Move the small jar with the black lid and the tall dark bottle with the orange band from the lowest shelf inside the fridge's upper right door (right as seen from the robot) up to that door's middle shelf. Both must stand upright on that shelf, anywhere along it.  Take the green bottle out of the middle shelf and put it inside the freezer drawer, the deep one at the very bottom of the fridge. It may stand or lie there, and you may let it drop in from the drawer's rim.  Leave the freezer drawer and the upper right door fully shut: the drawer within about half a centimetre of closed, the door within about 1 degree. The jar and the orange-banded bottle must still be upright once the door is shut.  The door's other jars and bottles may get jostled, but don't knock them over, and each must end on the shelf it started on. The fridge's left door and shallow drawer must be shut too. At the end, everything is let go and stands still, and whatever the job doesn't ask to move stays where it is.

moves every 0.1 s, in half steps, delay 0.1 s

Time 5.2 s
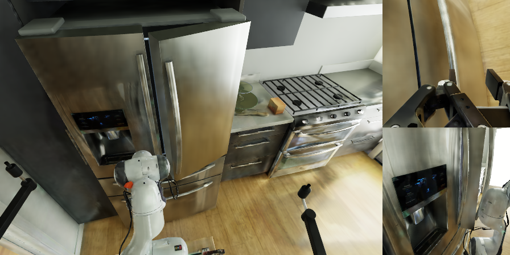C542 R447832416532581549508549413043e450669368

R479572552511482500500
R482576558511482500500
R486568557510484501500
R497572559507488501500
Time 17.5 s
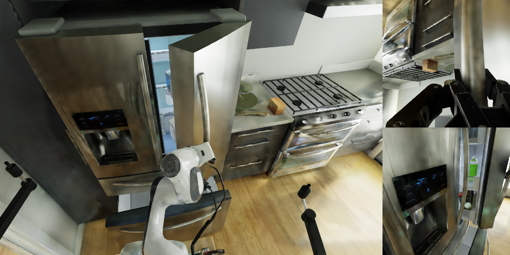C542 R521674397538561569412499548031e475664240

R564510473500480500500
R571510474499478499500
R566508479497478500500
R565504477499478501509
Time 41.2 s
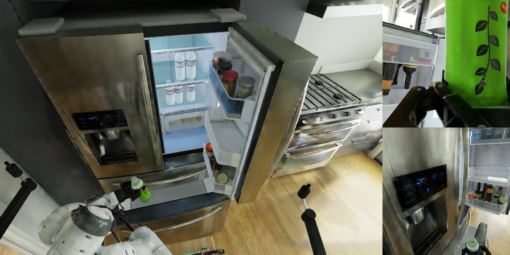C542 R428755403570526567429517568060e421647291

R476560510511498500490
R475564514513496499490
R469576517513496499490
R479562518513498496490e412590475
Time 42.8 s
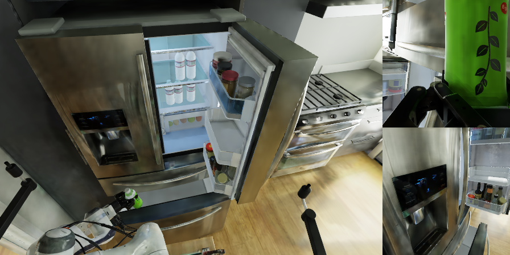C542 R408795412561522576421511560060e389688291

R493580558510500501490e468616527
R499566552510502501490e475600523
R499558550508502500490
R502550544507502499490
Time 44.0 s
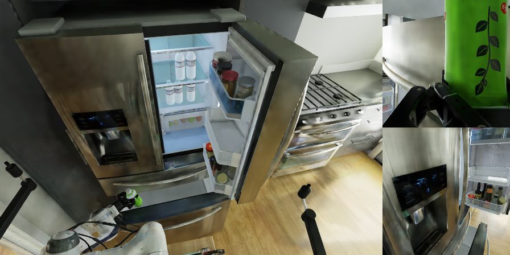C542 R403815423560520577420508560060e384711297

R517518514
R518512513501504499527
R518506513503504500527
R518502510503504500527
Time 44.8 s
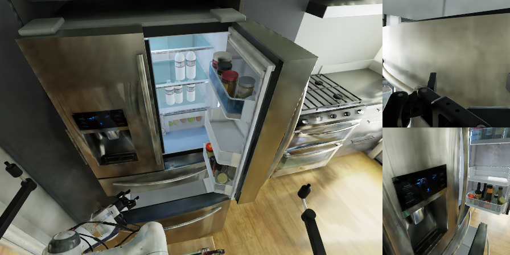C542 R404816424560519578420508560087e383714298

R514504503
R508504500
hold
hold
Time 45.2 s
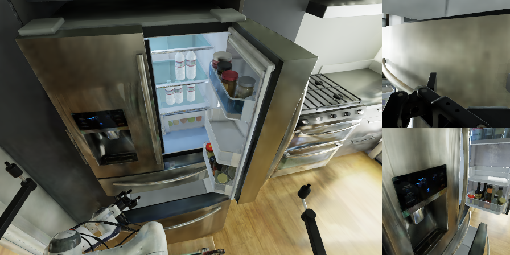C542 R406817425561519577421509561087e383715299

hold
hold
hold
hold
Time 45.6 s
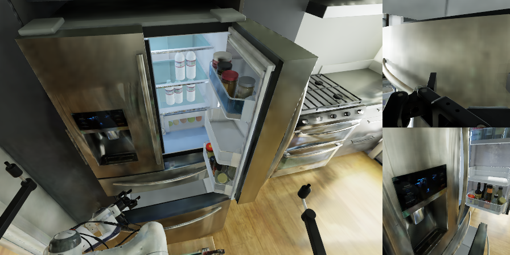C542 R405817425561519577421508561087e383715299

hold
hold
R510504473489508509486
R520508449479516518486
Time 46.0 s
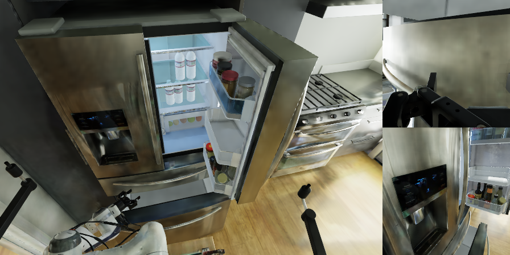C542 R405817424561519577421508561084e383713299

R528508426469524528475
R535508411461528534485
R536506404455530537473
R538506399452532540482
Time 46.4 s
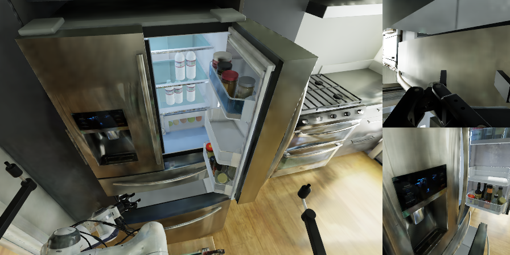C542 R410819414567535565429505571051e385702301

R538510394451532541476e538350552
R538514391452530543486e545358554
R539518387456528544474
R539520384461526545484
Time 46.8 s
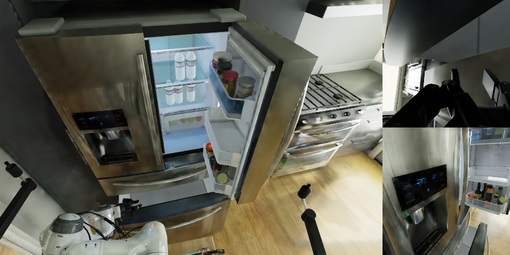C542 R415821403568555548440506579032e388689306

R529516405468518535488
R528516407472516537483
R527520405473518538489
R525520412476516535492
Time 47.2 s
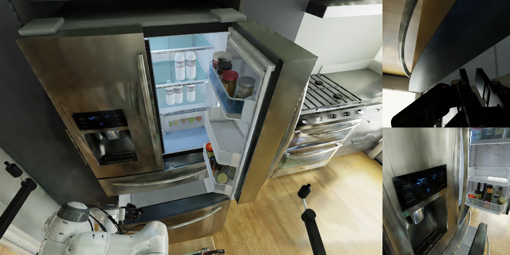C542 R420824392563569534448506585009e392679312

R527530414476516538492e538446544
R525540415477516542492e534458556
R520536429480512537493
R513550448483510534500
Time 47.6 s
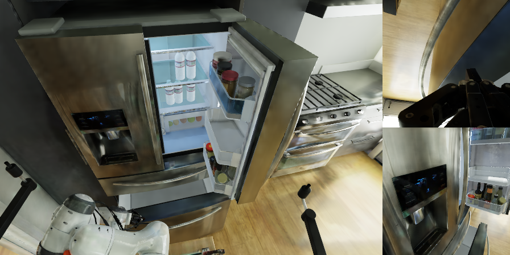C542 R424831381554581523455505589001e395676318

R501564467486508534500
R494560480487506530500
R494568500490502527498
R492574514493500524498
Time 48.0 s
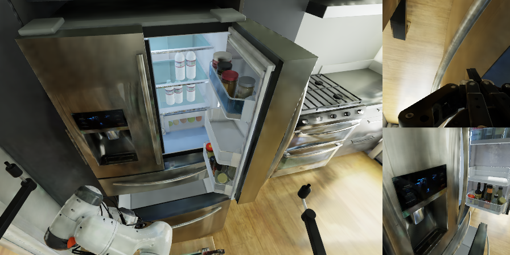C542 R425839377545588515460505592001e397678328

R486560531497496520498
R483544542499492513498
R479526552500488508498
R473514558501484504498
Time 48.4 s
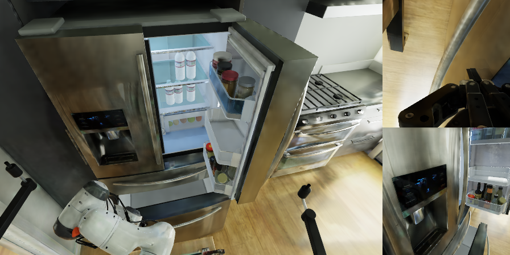C542 R425846381540591513461504592001e397683335

R468506586506476503498
R461504613508470500498
R464502610510472501498
R461500627514468500498
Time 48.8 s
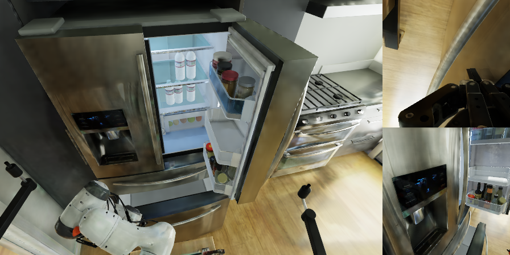C542 R424847386541590516455505589001e396686336

R459500634516464499498
R457500640518458496498
R461500616514464497498e476552487
R459500618516462496498
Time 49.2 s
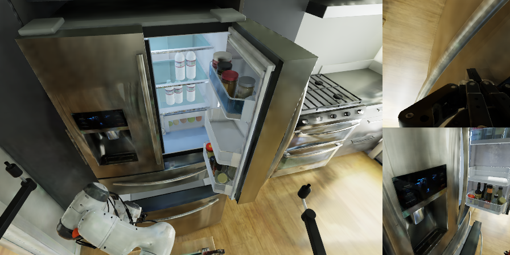C542 R421847400541588525445502583001e394691336

R458500619517460497498
R458500625518458496498
R454500632521454496498
R452500639524452496498
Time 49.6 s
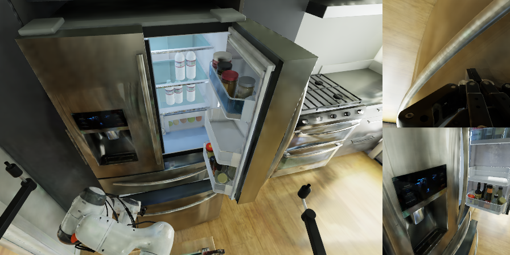C542 R419847412541585535434501575001e391698334

R452500630524454496498
R452500625524454496498
R454500615521456496498
R456498601520458497498
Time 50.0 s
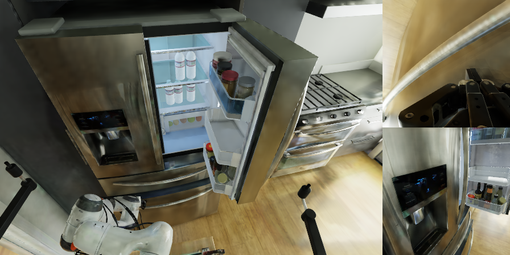C542 R416848426537579548424497565001e389708331

R458498588517464497498
R462496575514468497498
R465494567511472500498
R469492554508476500498
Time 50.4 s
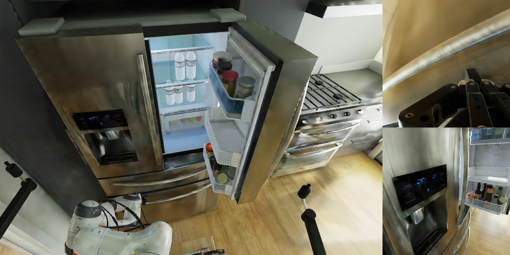C542 R414849434534575556418495556001e388716329

R472490548507480501498
R473488547507482501498
R473486547507482501498
R472484554507482501498
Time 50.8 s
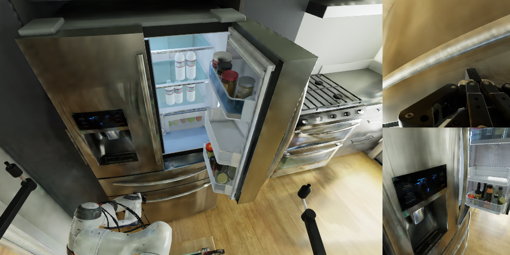C542 R413850435533574558416496554001e388719329

R470484558508482503498
R469482562508482503498
R470482561508482503498
R470480561508482503498
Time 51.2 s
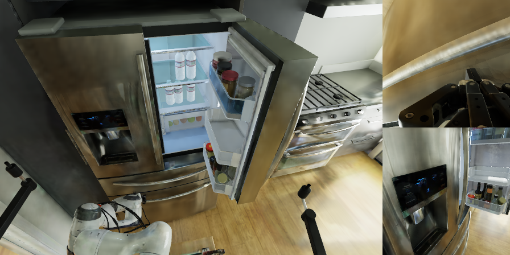C542 R413850435533574558416496553001e387720328

R470480561508484503498
R470480561508484503498
R470480561508484503498
R470480561508484503498
R470480561508484503498
R470480561508484503498
R487466541508486503498
R506454520508490503498
R523440500507492504498
R527438493507494504498
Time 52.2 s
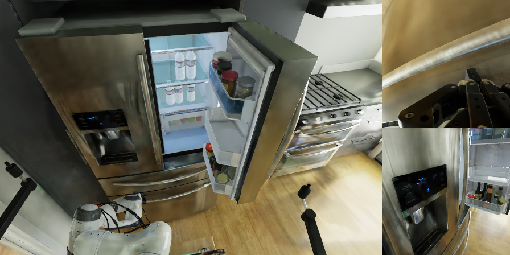C542 R414849435533573560415496552001e387720327

R535434473507498504498
R541434453504500504498
R548430435501502504498
R539438440500502506498
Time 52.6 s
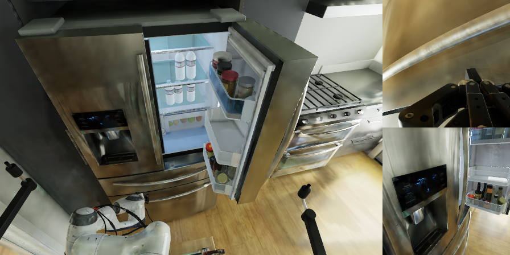C542 R421843432534571561415495552001e386719322

R554418435499504507498
R569398430499504507498
R585376429497504508498
R595364425496506507498
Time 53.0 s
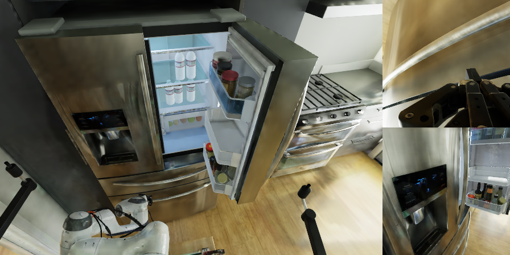C542 R431833425536570561416494555001e385713317

R596358429493506507498
R595358430490506507498
R593358437489506509498
R590360443486506509498e555320524
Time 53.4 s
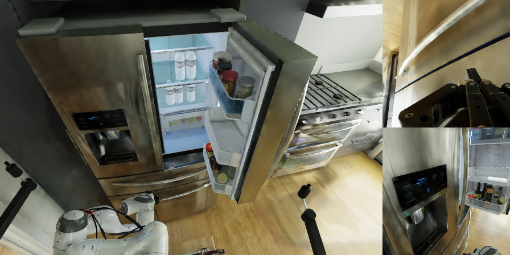C542 R447813421539569561420494559001e386700315

R588362446486508509498e569310521
R583366447484508510498
R582372446484512510514
R583376445486514509500
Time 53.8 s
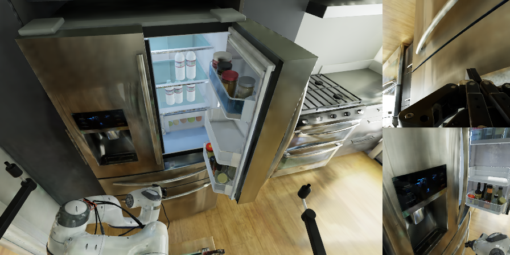C542 R462790420544569558423495564004e393680316

R578382445487516507508
R573390446486516506500
R572398447487516504505
R571402452487516504508
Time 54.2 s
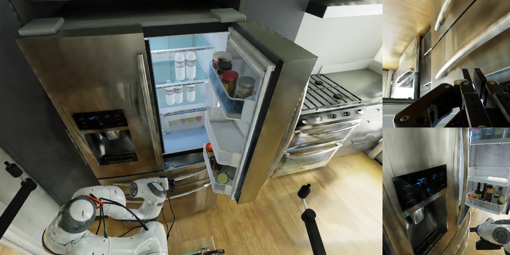C542 R477767419552567553431495573014e405661309

R572406456489516503514
R572408462490516501509
R573408469493516499516
R575406476493516496510
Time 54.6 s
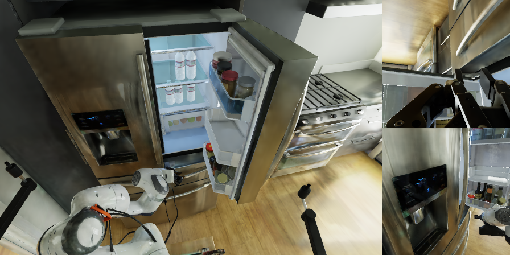C542 R490747416558567546441496580031e416650297

R579398483496516493517
R582390488496518490510
R585384488497520489519
R585382491497520489510
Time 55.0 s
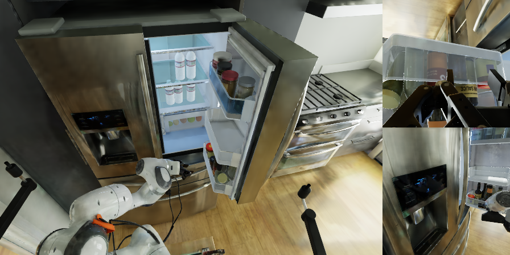C542 R503728415566563540451497587049e420648290

R585382491497520489520
R588384491499520490511
R565426491496514493510
R541468493494506497500
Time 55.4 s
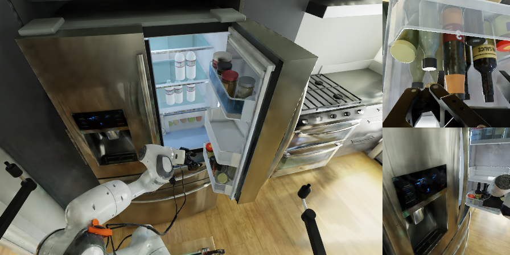C542 R514708415574558534461497592070e420648289

R520504491492502500500
R510520490492498500500
R507524490492498503500
R507524490492498503500
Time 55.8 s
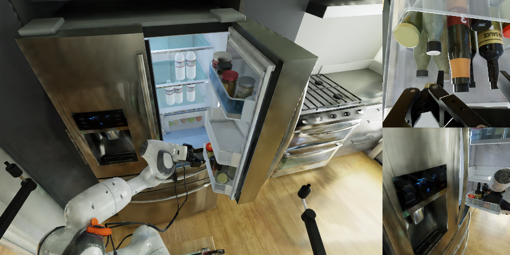C542 R516706415575558532462498592070e420648290

R508522491493498501500
R506520494
R503514497
R500508500
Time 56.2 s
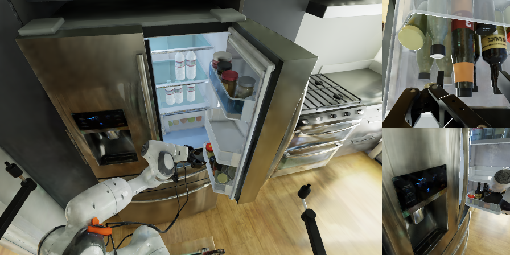C542 R517708414575559530462500592070e420648290

R499502504
R499500504
R499500504
R499498504
R499500504
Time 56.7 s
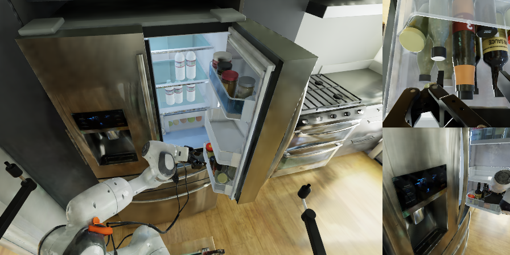C542 R517708414575559531462501592070e420648290

hold
hold
hold
hold
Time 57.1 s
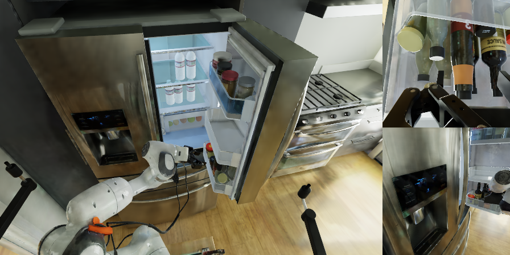C542 R517708414574559531461500592070e420648291

hold
R523504514506502489500
R548510528510504479500
R572516538513506470500
R585516539513508465500
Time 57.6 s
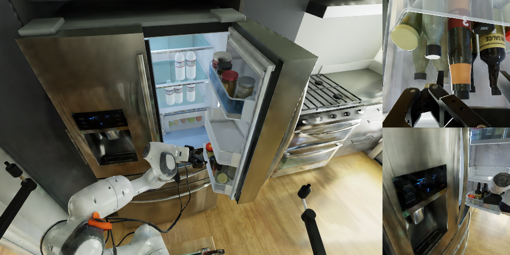C542 R521711418578553533461499592070e417650299

R584514535511508469500
R578506535510506473500
R571502534507504479500
R565500534506502483500
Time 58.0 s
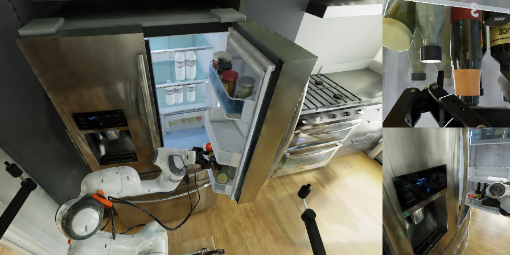C542 R534716422583544533464499593070e412656319

R557498534504502487500
R551496534504502490500
R538494532503500492500
R530490530501500493500
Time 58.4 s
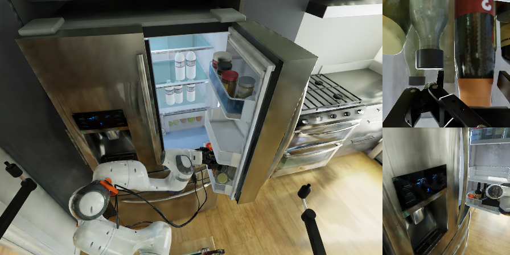C542 R542719425585542532465499594070e412659331

R516486524501500493500
R506484520501498493500
R497482517503498494460
R496484513503498494460
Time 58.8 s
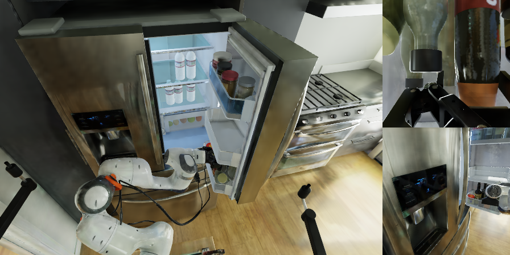C542 R545720427585542532464500593067e414660335

R496482513503500494460
R497482511503500494460
R499484507503500494460
R500484506503502494460
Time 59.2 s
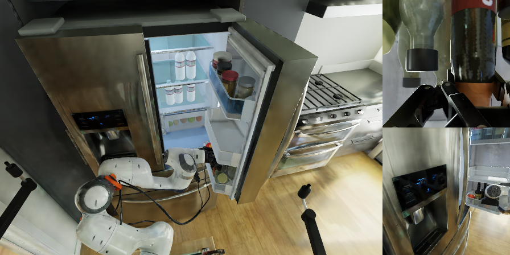C542 R544720428585541533464500593047e413661335

R494476506501504490460
R486468506501504484460
R479460504500506480490
R475454500499508476490
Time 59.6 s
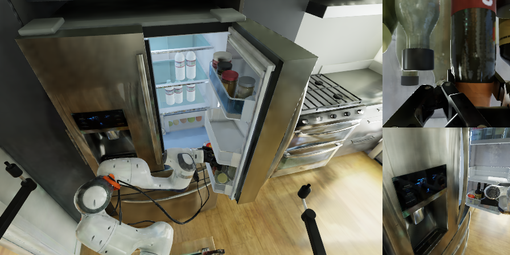C542 R543719429586538533464501593047e411663335

R472454500499510473490
R472458497499510473490
R475464497500508472490
R479470496500508472490
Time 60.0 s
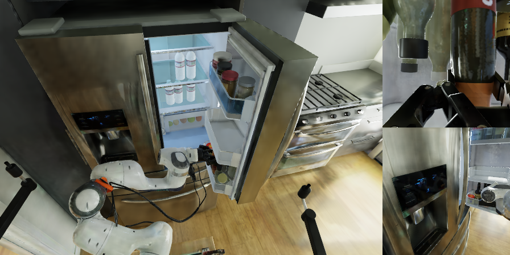C542 R539716429591529530467506594047e404670334

R480472494500508472490
R482472493501508470490
R480472492501508470490
R480470492501508470490
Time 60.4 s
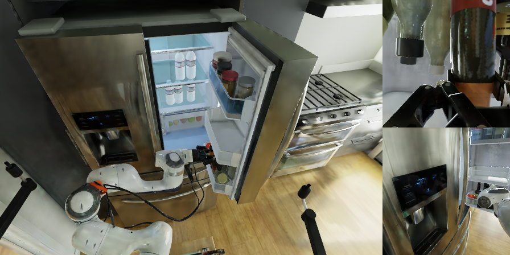C542 R536716430594520529469510594047e399680335

R480466489503508469490
R480464489504508470490
R477450489504508470490
R475438489506508472490
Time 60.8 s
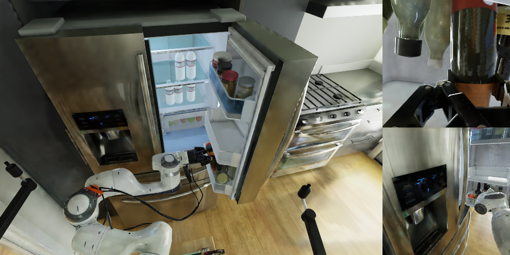C542 R533716430596509528471514595047e394690334

R470428490507506473490
R467424490507506473490
R466424492507506476490
R466422489507506476490
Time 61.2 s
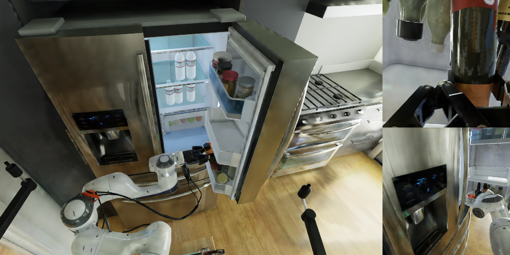C542 R530711430596499527473517595047e391697332

R466422489506504477490
R466420486507504479490
R467418485507502482490
R466416483507502484490
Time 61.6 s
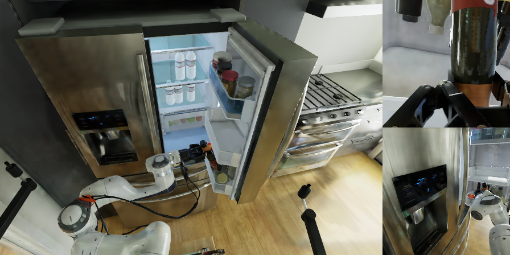C542 R525705431596490528474518595047e389702329

R466418480507502484490
R466418477506502486490
R465420476503502486490e490488453
R463420472501502487490e490480451
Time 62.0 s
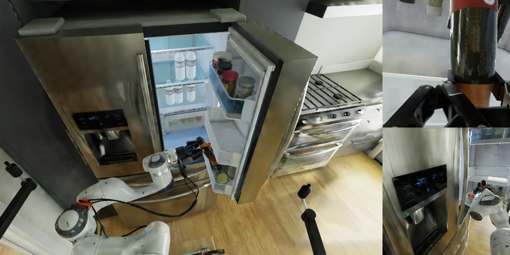C542 R521698432594485530473518595047e387704326

R457420469501502493490
R452422466503500500490
R448426462500500506490
R448432459496500510490
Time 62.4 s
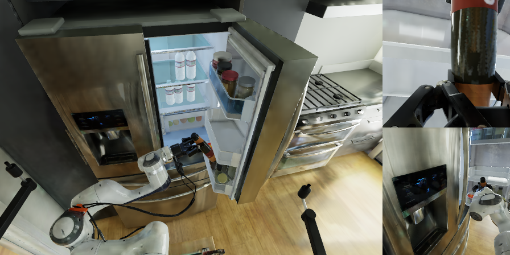C542 R513689432592480533471517594047e386702319

R446440455492500517490
R442448454490498524490
R450436456489496528490
R457424461487496533490
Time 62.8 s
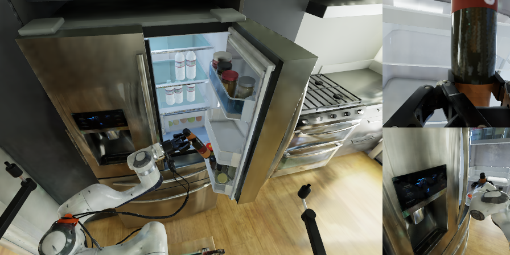C542 R502678429591483537465515593047e387693306

R486398472486496531490
R510380484486496528490
R528366500489496525490
R540358511489496523490
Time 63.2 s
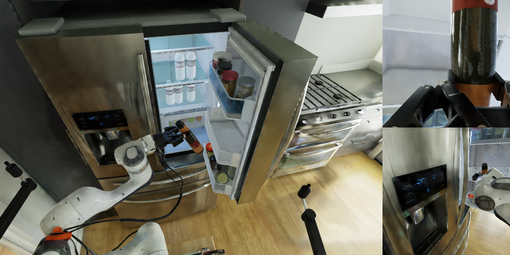C542 R496659426590491542459513590047e392680295

R537404511489500517490
R533452510489502514490
R525494506487502513490
R521510501489504511490
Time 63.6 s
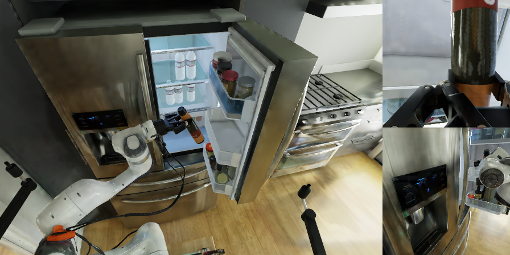C542 R499646428590495544457512589047e397670294

R518510496489504509490
R516508496490504507490
R511506497490502507490
R510502499493500504490
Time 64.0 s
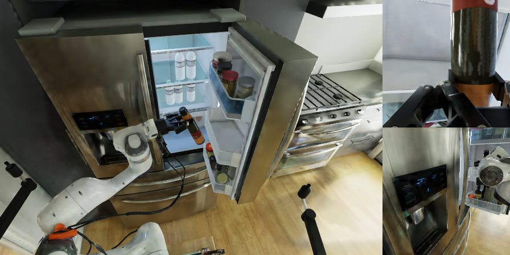C542 R500647428591498542458513590047e399668294

R507500499
hold
hold
hold
